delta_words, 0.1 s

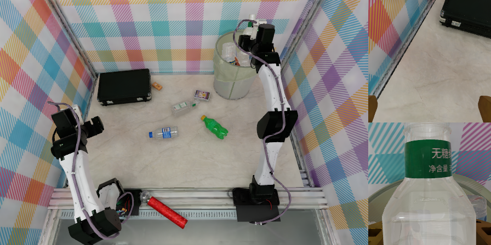R 288 614 790, -1 34 94, 100 2 0, 54. L -417 717 393, -30 70 64, 91 0 42, 92. Camera 970, -1 87 50, 100 2 0

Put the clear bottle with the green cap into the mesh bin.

R left 2 down 2 away 18 tipaway 5 ccw 1 tipright 1 close 24 L right 0 open 1
